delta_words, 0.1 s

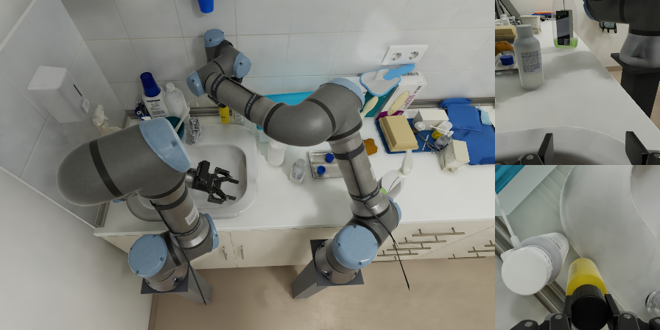R -119 866 852, 1 100 0, -61 0 -79, 33. L -56 946 461, 93 34 -13, -13 0 -99, 69. Camera 1015, -1 85 52, 100 1 0

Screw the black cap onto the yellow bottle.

R right 1 down 3 away 6 tipaway 0 close 33 L right 0 tipaway 0 open 1
